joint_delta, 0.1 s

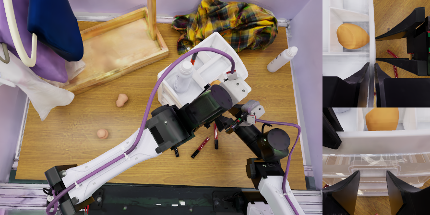R joints 1 63 18 38 -38 -3, 318 -193 161, 77 63 -9, 63 -77 -1, 44. L joints -58 117 118 -39 -6 -5, 306 -157 232, 49 -61 -62, -78 -63 0, 9. Camera 146 -4 826, 24 0 -97, 2 -100 1

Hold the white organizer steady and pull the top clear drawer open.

R516532508535519503500 L500500500500500500491
